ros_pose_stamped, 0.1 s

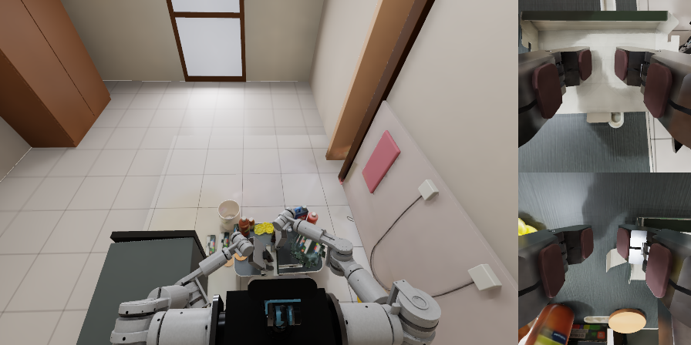R 557 -83 32, 1 13 -99, -100 3 -1, 41. L 426 -57 18, -2 -46 -89, -100 5 0, 40. Camera -86 66 1549, 65 -3 -76, -3 -100 2
right_pose: {position: {x: 0.5567, y: -0.0828, z: 0.0319}, orientation: {x: -0.695, y: 0.716, z: 0.044, w: 0.052}}
right_gripper: {position: 0.0412}
left_pose: {position: {x: 0.4264, y: -0.0572, z: 0.0180}, orientation: {x: 0.670, y: -0.703, z: 0.165, w: 0.173}}
left_gripper: {position: 0.0402}

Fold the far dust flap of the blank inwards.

right_pose: {position: {x: 0.5617, y: -0.0926, z: 0.0455}, orientation: {x: -0.698, y: 0.713, z: 0.044, w: 0.051}}
left_pose: {position: {x: 0.4264, y: -0.0570, z: 0.0180}, orientation: {x: 0.670, y: -0.703, z: 0.165, w: 0.172}}
left_gripper: {position: 0.0403}
